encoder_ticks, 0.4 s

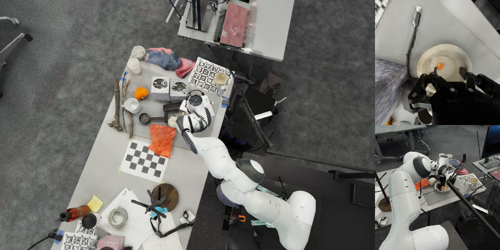R joints -8 60 -39 -84 43 126 -92, 550 -432 31, -2 3 -100, -54 84 4, 72. Camera 503 -60 1437, 6 -23 -97, -97 -23 0
1955,2727,1604,1091,2540,3482,997,72

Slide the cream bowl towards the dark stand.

1941,2756,1610,1125,2543,3502,997,72
